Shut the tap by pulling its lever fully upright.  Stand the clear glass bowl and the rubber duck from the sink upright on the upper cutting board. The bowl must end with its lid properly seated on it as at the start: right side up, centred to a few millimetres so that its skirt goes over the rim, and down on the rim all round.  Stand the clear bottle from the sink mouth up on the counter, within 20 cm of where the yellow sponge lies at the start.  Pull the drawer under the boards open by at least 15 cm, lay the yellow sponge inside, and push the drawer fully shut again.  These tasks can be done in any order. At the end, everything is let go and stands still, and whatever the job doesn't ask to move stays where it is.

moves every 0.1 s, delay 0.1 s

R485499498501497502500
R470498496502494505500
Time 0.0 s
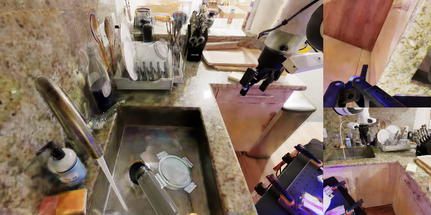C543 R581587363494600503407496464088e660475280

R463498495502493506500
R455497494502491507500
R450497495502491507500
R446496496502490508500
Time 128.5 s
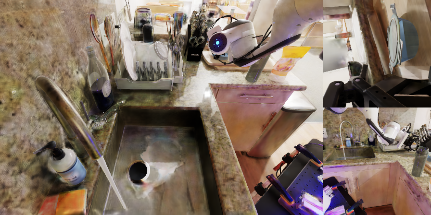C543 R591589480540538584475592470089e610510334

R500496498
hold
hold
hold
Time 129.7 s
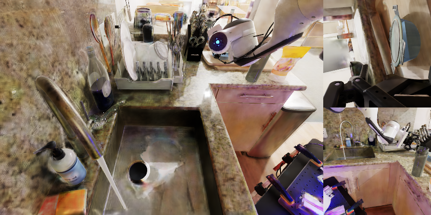C543 R591588479540537584475592471089e610508333

hold
hold
hold
hold
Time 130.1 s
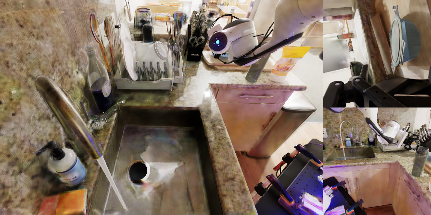C543 R591588479540537584475592471089e610508333

done
